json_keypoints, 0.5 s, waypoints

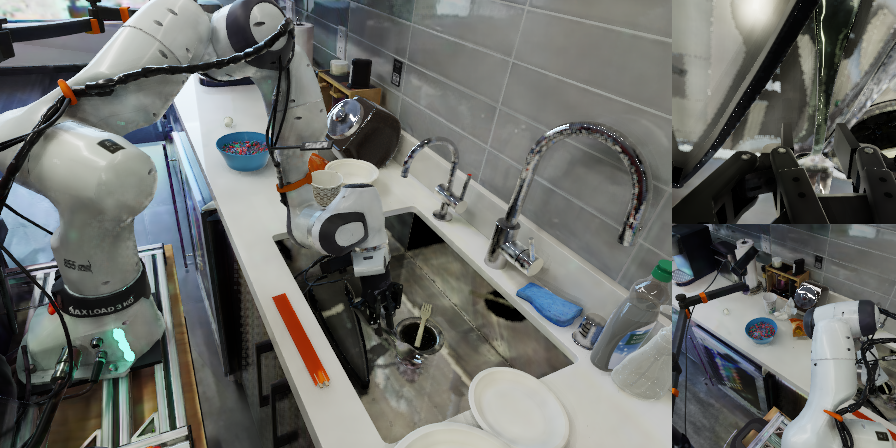R 524 -23 31, 11 -37 -92, 96 28 0, 35. Camera 116 -611 798, 34 75 -57, 93 -37 6
{"arm": {"points": [510.6, 21.5, 141.3, 497.3, -30.6, 30.5, 550.0, -15.3, 30.6]}}

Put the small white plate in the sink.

{"arm": {"points": [517.8, 13.9, 295.9, 495.5, -42.8, 187.5, 555.4, -17.3, 181.5]}}
